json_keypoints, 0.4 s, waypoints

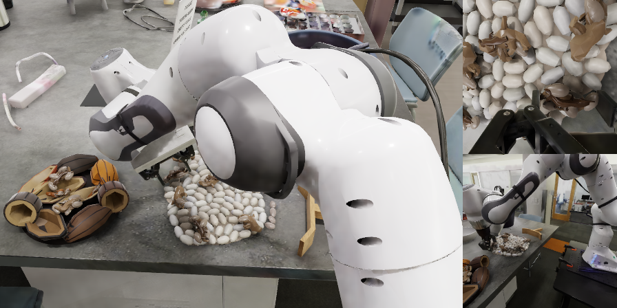R 593 324 37, 11 -28 -95, -38 88 -30, 66. Camera -124 199 717, 76 -1 -65, 0 -100 1
{"arm": {"points": [579.5, 357.5, 151.8, 609.2, 286.3, 50.4, 577.0, 361.3, 24.5]}}

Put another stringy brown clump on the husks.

{"arm": {"points": [575.1, 365.9, 205.4, 604.9, 295.7, 103.3, 571.9, 370.8, 78.1]}}
